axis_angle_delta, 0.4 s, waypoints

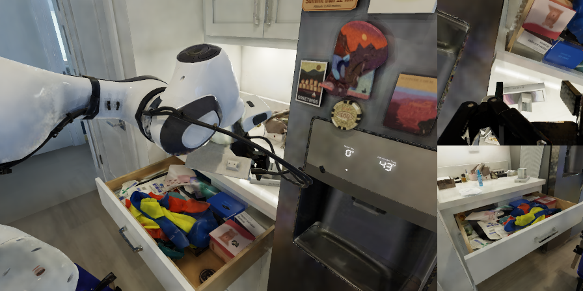R 414 -266 239, 47 -7 -88, -1 100 -9, 68. Camera -82 -460 581, 79 43 -45, 48 -88 0

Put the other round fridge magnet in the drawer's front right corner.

position: -1.0 -7.5 8.9; rotation: -0.06 -0.92 -0.38 31.0; gripper: 6.8
